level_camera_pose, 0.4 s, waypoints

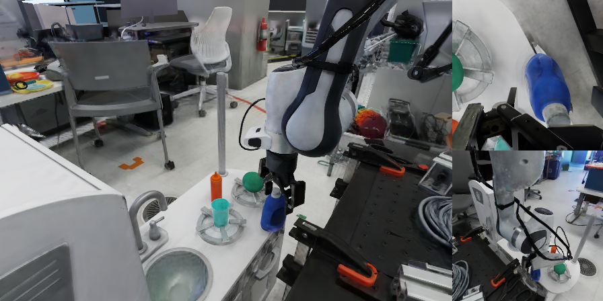R 135 473 523, 3 100 -4, 45 -5 -89, 83. Camera 558, 0 52 86, 100 0 0
R534618381503600496545495411083

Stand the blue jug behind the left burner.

R533620382502600498545497411040
